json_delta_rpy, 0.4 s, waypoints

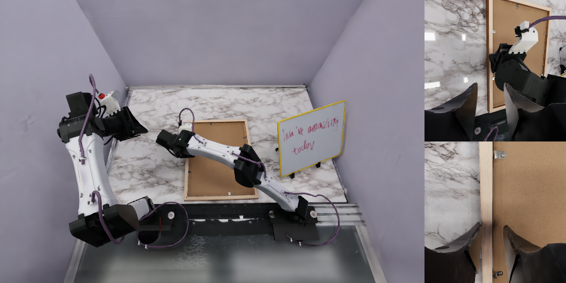R 287 157 44, 55 -1 -83, 2 -100 3, 29. L 263 305 279, 64 -37 -67, 3 -86 51, 35. Camera -112 42 853, 49 -1 -87, -1 -100 0

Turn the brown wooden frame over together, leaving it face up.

{"right": {"position": {"x": -3.8, "y": 6.0, "z": -17.9}, "rotation": {"roll": 0.1, "pitch": -0.3, "yaw": -0.8}, "grip": 0.35}, "left": {"position": {"x": 0.0, "y": 0.0, "z": 0.7}, "rotation": {"roll": 0.2, "pitch": 0.2, "yaw": -0.5}}}
